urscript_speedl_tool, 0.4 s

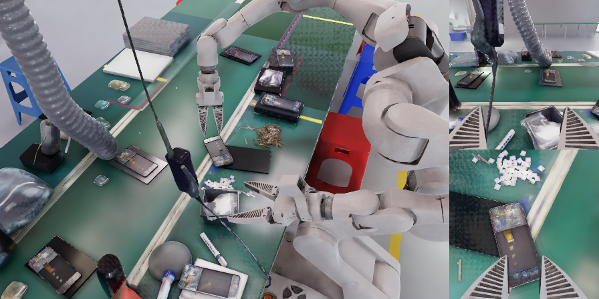R -50 938 1034, 3 96 -27, -100 2 -6, 47. L 43 818 609, -85 38 36, 39 0 92, 119. Camera 1020, 0 71 71, 100 0 0

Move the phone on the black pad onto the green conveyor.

speedl(in_tool([0.004, -0.017, 0.063, 0.18, 0.05, -0.36]), a=5) # right
rq_move(39) # right
speedl(in_tool([0.000, 0.000, 0.000, 0.00, 0.00, 0.00]), a=5) # left
rq_move(3) # left
